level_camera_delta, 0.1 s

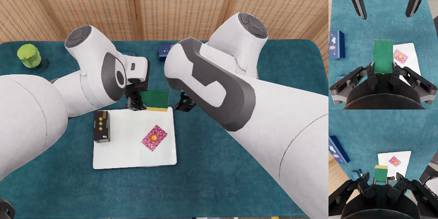R 48 656 310, -37 93 0, -2 -1 -100, 85. L -60 721 324, 37 93 -3, -7 0 -100, 51. Camera 857, 1 93 37, 100 -1 0

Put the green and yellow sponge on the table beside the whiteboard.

R500500500500500500501 L518498487500495500460
